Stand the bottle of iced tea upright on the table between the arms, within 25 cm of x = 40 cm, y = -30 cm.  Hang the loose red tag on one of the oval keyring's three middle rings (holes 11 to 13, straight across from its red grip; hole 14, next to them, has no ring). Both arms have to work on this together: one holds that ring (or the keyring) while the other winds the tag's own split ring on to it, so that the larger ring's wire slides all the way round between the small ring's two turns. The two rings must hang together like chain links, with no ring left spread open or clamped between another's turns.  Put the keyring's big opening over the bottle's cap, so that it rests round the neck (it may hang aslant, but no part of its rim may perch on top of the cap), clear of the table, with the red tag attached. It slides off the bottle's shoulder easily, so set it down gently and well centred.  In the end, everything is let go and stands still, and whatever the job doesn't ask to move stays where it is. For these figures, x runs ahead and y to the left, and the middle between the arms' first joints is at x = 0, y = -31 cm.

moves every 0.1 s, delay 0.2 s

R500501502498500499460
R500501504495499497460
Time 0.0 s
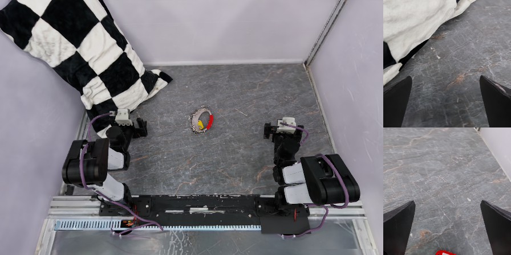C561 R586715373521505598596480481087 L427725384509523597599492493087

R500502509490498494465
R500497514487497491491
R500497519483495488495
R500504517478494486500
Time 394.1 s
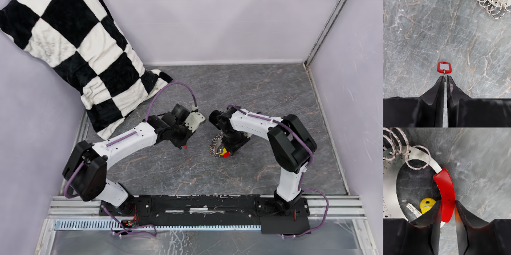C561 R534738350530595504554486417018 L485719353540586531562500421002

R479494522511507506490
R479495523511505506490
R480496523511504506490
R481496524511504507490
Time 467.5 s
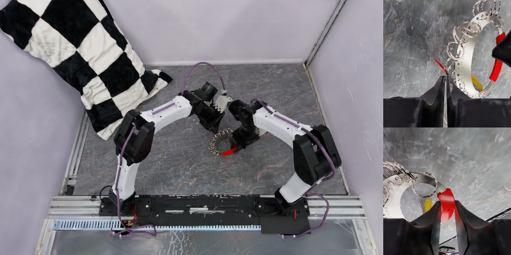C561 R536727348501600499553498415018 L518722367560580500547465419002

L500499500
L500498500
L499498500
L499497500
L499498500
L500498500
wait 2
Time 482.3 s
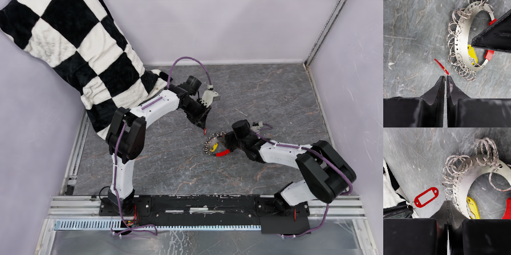C561 R521730365468570564532572438000 L505722373560580500547465419002

R498499502
R499498502
hold
hold
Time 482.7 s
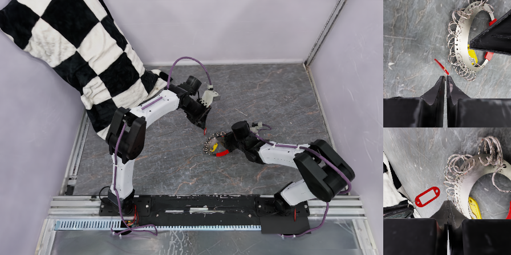C561 R520730365467568565531573440000 L505722373560580500547465419002

R501501499
R501501499
R501501499
R501501499
R501501499
R501502501
R500502502501500500500
R499503506502501501500
R499503510503501502500
R498501511503501502500
R498498512504501502500
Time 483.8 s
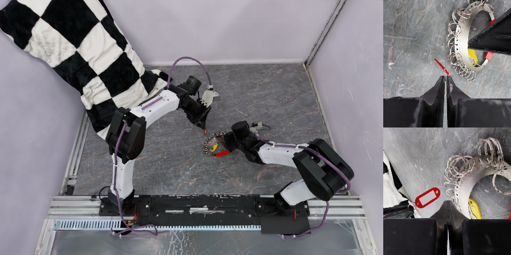C561 R520731366467568566531574440000 L505722373560580500547465419002

R497496512505501503500
R498496513505501503500
R498496513505501503500
R500496513504502502500
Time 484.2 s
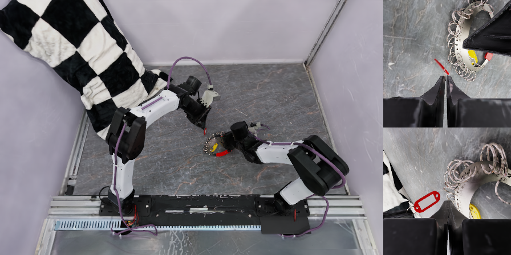C561 R519733367466566567530575441000 L505722373560580500547465419002

R499496510504501502500
R500496508503501501500
R500495507503501501500
R501496506
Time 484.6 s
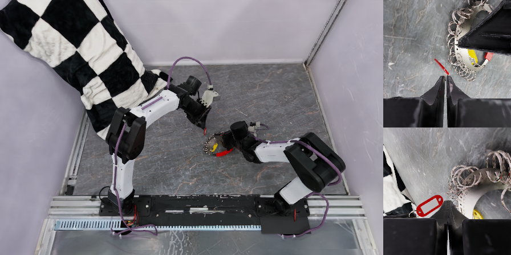C561 R519733369466565568529576442000 L505722373560580500547465419002

R501496506
R501496506
R501497505
R500498503
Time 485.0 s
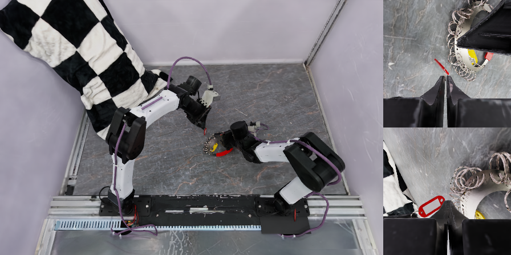C561 R519733370466564569528577443000 L505722373560580500547465419002

R499498502
R499498501
hold
hold
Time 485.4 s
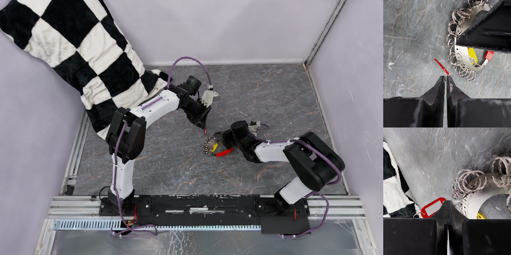C561 R519732370466563570528578443000 L505722373560580500547465419002

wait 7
R500500502
R500501504
R500502505
R500503506
R499500506
R498498504
R497497503
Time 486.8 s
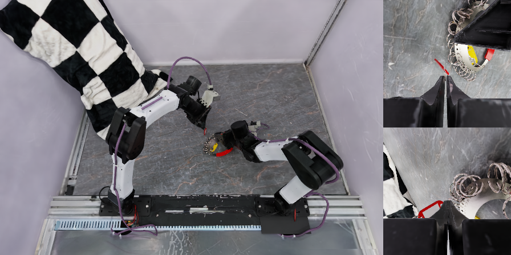C561 R520734371467564570528577443000 L505722373560580500547465419002

R497497502
R497497502
R498498502
R498499501
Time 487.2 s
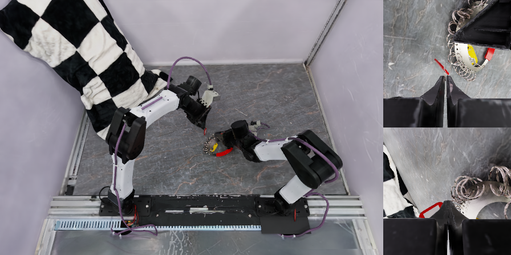C561 R520733372467563570528577443000 L505722373560580500547465419002

hold
hold
hold
hold
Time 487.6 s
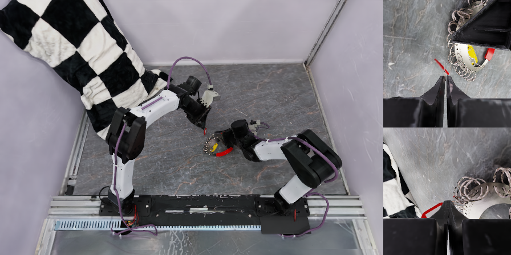C561 R519733372467563570528578444000 L505722373560580500547465419002

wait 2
L497501499502499501499
L495502498503499502499
L491504496506498504499
L488505496509496506499
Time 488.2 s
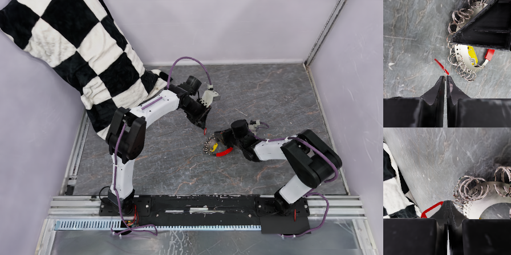C561 R519733372466563570528578444000 L505722373560580500547465419002

L493507497511496509499
L500508499511496510499
L509509503509497511499
L511513504506497511499
